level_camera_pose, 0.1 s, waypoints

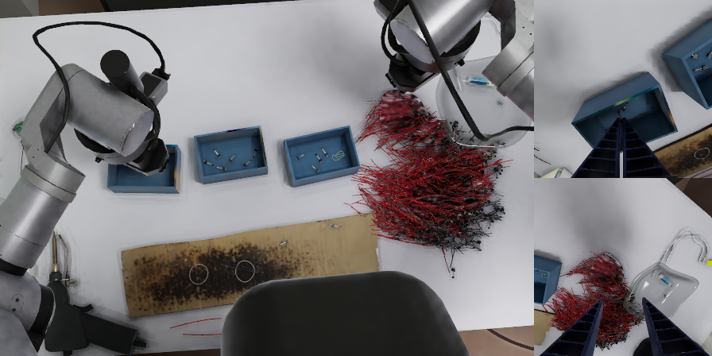R 238 989 348, 7 99 11, 81 -12 57, 50. L -203 1074 233, 3 100 2, 91 -2 -42, 6. Camera 1128, 0 98 19, 100 0 0
R560747337507599511581488557050 L449769308503600502591498458006

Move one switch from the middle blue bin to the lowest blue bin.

L445773308501600500591499459000
